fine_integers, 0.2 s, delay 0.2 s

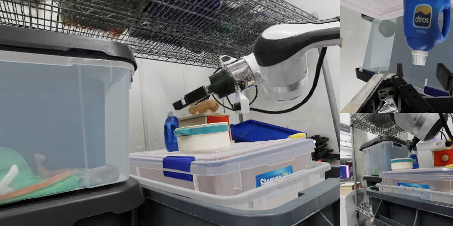R 777 27 386, 64 71 -31, -76 64 -11, 53. Camera 267 334 291, 87 -47 13, -46 -88 -9
77661,2735,38567,-8825,17048,4883,5258

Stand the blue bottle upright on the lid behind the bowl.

73749,-1185,43338,-8830,17075,4889,8836
